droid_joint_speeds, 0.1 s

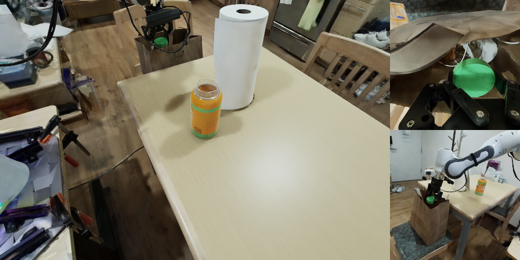R joints 25 54 12 -72 -9 135 -49, 653 449 43, 11 13 -99, -99 4 -10, 69. Camera 352 -438 487, 31 56 -77, 88 -48 1

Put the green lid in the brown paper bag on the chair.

[0.01, 0.02, -0.01, 0.07, 0.03, -0.08, 0.01, 0.67]
